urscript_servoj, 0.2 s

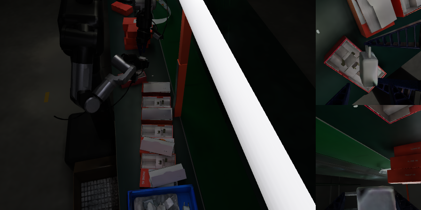R joints 4 -33 28 -139 -40 55 70, 269 7 197, 39 68 -62, -87 50 -1, 59. L joints -66 50 -50 -118 87 86 42, 272 31 244, -9 -32 -94, -50 -80 32, 48. Camera 181 -1111 1177, 10 61 -78, 99 -16 0
servoj([0.0650, -0.5813, 0.4918, -2.4235, -0.6914, 0.9515, 1.2137]) # right
rq_move(109) # right
servoj([-1.1592, 0.8645, -0.8697, -2.0606, 1.5205, 1.5095, 0.7254]) # left
rq_move(137) # left

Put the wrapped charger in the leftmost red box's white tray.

rq_move(157) # right
servoj([-1.1230, 0.8362, -0.9136, -2.0512, 1.4587, 1.4752, 0.7338]) # left
rq_move(139) # left
